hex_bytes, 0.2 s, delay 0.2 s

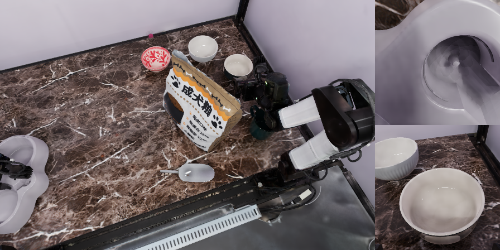R 222 708 532, -27 39 88, 96 9 25, 93. L -541 740 171, 11 99 -3, 4 -3 -100, 48. Camera 790, 1 90 44, 100 -1 0

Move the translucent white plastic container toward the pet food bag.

8008008008008008000007FB7FF7FD8077F98008E2
